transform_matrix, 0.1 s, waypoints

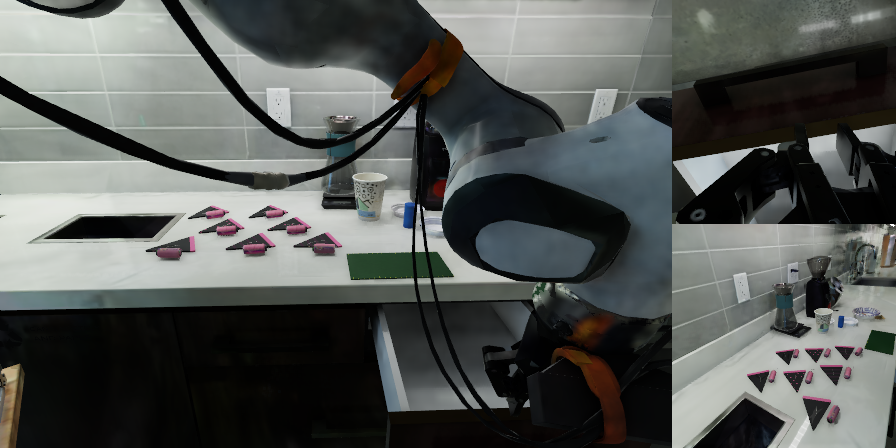R 624 -303 -4, 18 20 -96, -70 71 1, 28. Camera 261 -426 351, 53 76 -38, 82 -58 0
matrix: -0.691 -0.700 0.183 0.624 -0.671 0.714 0.197 -0.303 -0.269 0.013 -0.963 -0.004; gripper: 0.028

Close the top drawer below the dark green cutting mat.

matrix: -0.564 -0.808 0.171 0.623 -0.767 0.590 0.253 -0.340 -0.305 0.012 -0.952 -0.042
